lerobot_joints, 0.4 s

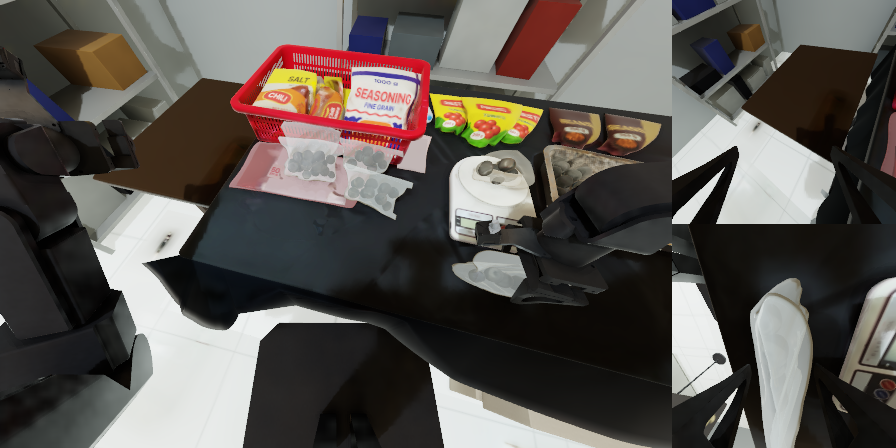R joints -91 72 117 -132 -77 15 72, 318 -263 36, -16 4 -99, 96 -23 -17, 69. L joints 11 -27 19 127 10 6 -89, 497 421 147, 75 38 -54, 34 -92 -18, 99. Torso joints 140. Base. Camera 217 25 380, 51 0 -86, 1 -100 0
{"right_j1.pos": -90.9, "right_j2.pos": 71.7, "right_j3.pos": 116.8, "right_j4.pos": -132.1, "right_j5.pos": -77.0, "right_j6.pos": 15.4, "right_j7.pos": 72.3, "right_grip.pos": 69, "left_j1.pos": 11.3, "left_j2.pos": -27.2, "left_j3.pos": 18.5, "left_j4.pos": 126.8, "left_j5.pos": 10.1, "left_j6.pos": 6.3, "left_j7.pos": -88.9, "left_grip.pos": 99, "t1.pos": 140.0, "forward.pos": 0.0, "left.pos": 0.0, "turn_left.pos": 0.0}

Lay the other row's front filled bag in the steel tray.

{"right_j1.pos": -101.5, "right_j2.pos": 71.9, "right_j3.pos": 111.9, "right_j4.pos": -132.5, "right_j5.pos": -93.8, "right_j6.pos": 16.7, "right_j7.pos": 82.6, "right_grip.pos": 73, "left_j1.pos": 11.3, "left_j2.pos": -27.2, "left_j3.pos": 18.5, "left_j4.pos": 126.8, "left_j5.pos": 10.1, "left_j6.pos": 6.3, "left_j7.pos": -88.9, "left_grip.pos": 99, "t1.pos": 140.0, "forward.pos": 0.0, "left.pos": 0.0, "turn_left.pos": 0.0}
